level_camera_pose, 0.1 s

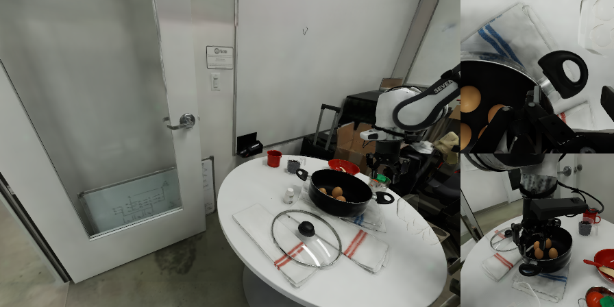R 623 425 606, 14 96 -23, 41 -27 -87, 62. Camera 602, 1 47 88, 100 -2 0
R656606402514596477541473413062

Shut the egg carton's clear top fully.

R664606401512596474542472414061
